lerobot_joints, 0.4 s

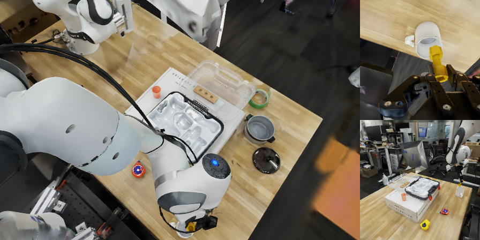R joints -1 29 -39 -131 3 142 117, 323 -363 165, -32 -10 -94, 36 -93 -2, 28. Camera 269 -351 1001, 36 28 -89, 62 -78 1
{"j1.pos": -0.8, "j2.pos": 28.6, "j3.pos": -39.4, "j4.pos": -130.6, "j5.pos": 2.8, "j6.pos": 142.1, "j7.pos": 117.2, "grip.pos": 31}

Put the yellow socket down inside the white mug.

{"j1.pos": 0.7, "j2.pos": 28.6, "j3.pos": -41.0, "j4.pos": -132.6, "j5.pos": 0.1, "j6.pos": 142.8, "j7.pos": 121.7, "grip.pos": 0}
